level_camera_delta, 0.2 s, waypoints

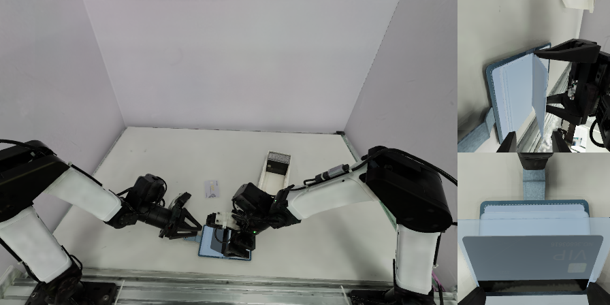R 12 646 349, -55 83 5, 9 1 100, 84. L -90 609 360, 88 48 -8, 47 -88 -4, 30. Camera 664, 1 65 76, 100 -2 0

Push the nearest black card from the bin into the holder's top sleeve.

R500492502501500502493 L500501499500501500501
